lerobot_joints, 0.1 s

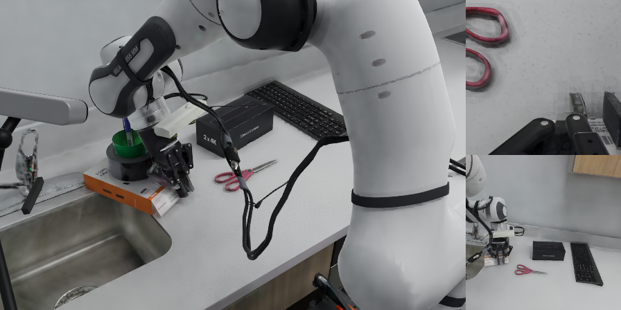R joints 3 29 3 -104 -9 108 -12, 527 21 24, -42 -17 -89, -38 92 0, 16. Camera -166 416 645, 66 -50 -56, -61 -80 0
{"j1.pos": 2.8, "j2.pos": 28.9, "j3.pos": 2.9, "j4.pos": -104.2, "j5.pos": -9.5, "j6.pos": 107.9, "j7.pos": -11.9, "grip.pos": 20}

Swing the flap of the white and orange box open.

{"j1.pos": 1.2, "j2.pos": 21.9, "j3.pos": 3.1, "j4.pos": -115.0, "j5.pos": -8.2, "j6.pos": 118.5, "j7.pos": -13.1, "grip.pos": 20}
